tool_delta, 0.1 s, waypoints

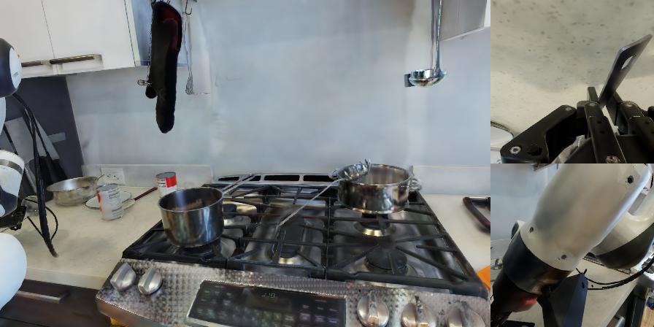R -778 389 909, -14 79 60, -98 -1 -21, 15. Camera 428, -2 26 97, 100 8 0

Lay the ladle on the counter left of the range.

R517511508496501500485
